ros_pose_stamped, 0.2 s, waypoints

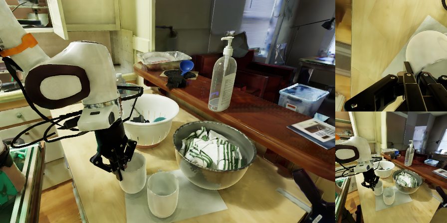R 340 -199 91, 8 -22 -97, 94 34 0, 7. Camera 278 -590 494, 40 79 -47, 90 -43 4
pose: {position: {x: 0.3400, y: -0.1992, z: 0.0912}, orientation: {x: 0.571, y: 0.812, z: -0.071, w: 0.096}}
gripper: {position: 0.0072}

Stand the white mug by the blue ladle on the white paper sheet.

pose: {position: {x: 0.3401, y: -0.1977, z: 0.0900}, orientation: {x: 0.570, y: 0.813, z: -0.069, w: 0.096}}
gripper: {position: 0.0000}
